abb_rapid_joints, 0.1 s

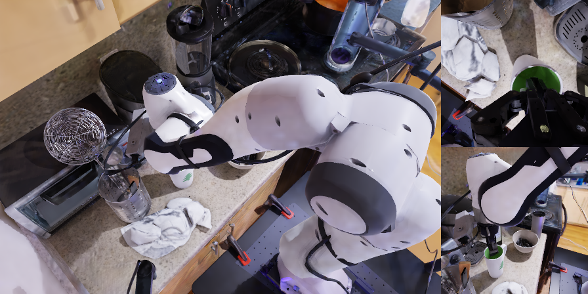R joints -26 -5 32 -141 3 137 142, 469 58 157, 1 1 -100, 66 -75 0, 12. Camera 65 303 1013, 34 -37 -86, -73 -68 1
MoveAbsJ [-25.8,-4.8,32.5,-141.4,3.3,137.5,142.1], vmax, fine, tool0;
g_MoveTo 12.3;

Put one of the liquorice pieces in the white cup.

MoveAbsJ [-26.2,0.2,32.7,-141.0,-1.6,140.7,146.0], vmax, fine, tool0;
g_MoveTo 0.1;
